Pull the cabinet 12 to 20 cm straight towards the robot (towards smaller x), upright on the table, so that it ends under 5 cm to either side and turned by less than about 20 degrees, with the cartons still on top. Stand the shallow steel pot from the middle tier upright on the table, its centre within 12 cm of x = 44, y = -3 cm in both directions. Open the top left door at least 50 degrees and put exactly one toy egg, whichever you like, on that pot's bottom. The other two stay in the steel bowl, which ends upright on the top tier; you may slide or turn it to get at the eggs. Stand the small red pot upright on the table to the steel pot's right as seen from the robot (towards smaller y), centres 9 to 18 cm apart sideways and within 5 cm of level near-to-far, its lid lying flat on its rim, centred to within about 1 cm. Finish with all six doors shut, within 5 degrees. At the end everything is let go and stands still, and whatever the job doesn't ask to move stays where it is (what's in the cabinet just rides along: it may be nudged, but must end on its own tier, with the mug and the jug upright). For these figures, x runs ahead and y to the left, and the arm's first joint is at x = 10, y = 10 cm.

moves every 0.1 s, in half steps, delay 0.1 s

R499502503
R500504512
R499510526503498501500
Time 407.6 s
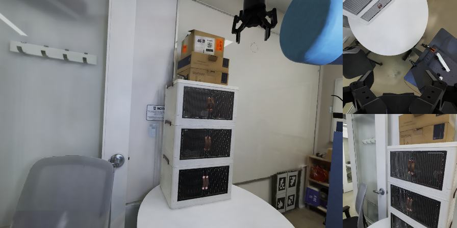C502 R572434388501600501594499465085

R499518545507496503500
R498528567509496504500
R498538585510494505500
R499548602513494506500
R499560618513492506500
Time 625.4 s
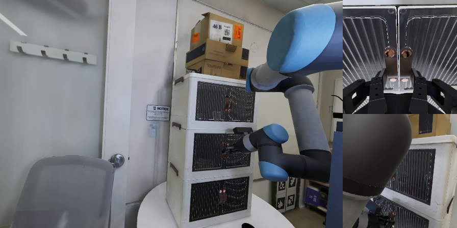C502 R577555442476550583596500528041

R497498499500500500522
R497498499500498500520
R498498501500500500505
hold
hold
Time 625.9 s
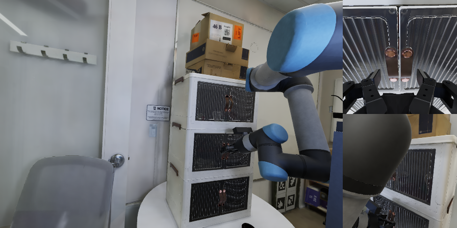C502 R577555442476550583596500528062

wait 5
R503498489
R506496480
R508494471
R511492468
R508494471
R510492470500502500523
R509488469500506500523
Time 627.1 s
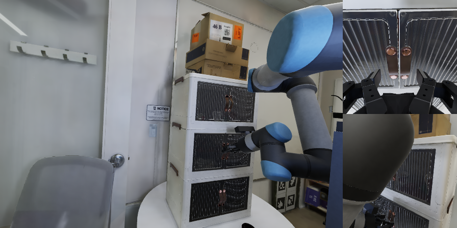C502 R578553439476550583596500528062

R510484470500510500523
R510478470500514500523
R509474473500518500511
R509472473500522500500
R508470474500522500500
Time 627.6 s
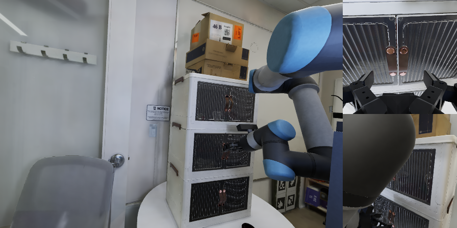C502 R580550435480550584597500523085

R507468477500524500500
R506474482500518500500
R504482488500512500500
R503488493500506500500
R501494497
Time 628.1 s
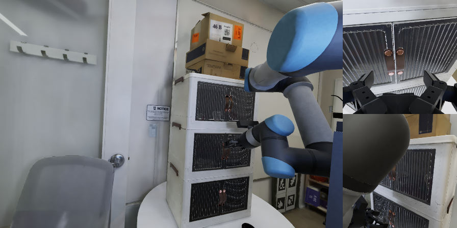C502 R581546432489550586599500512085

hold
hold
hold
hold
hold
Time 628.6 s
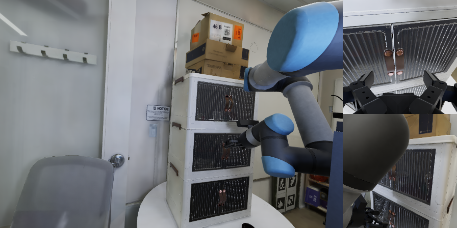C502 R581546432490550586599500512085

hold
hold
hold
hold
hold
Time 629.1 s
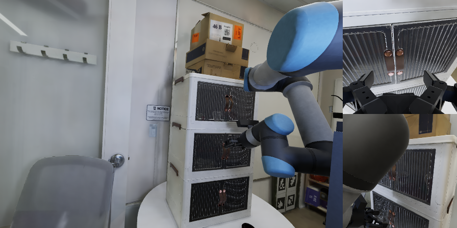C502 R581546432490550586599500512085

hold
hold
hold
hold
hold
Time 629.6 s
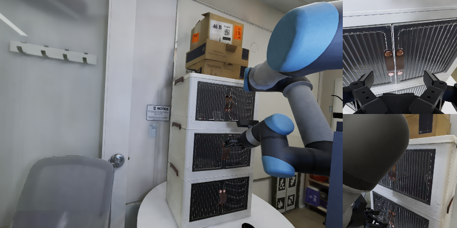C502 R581546432490550586599500512085

done
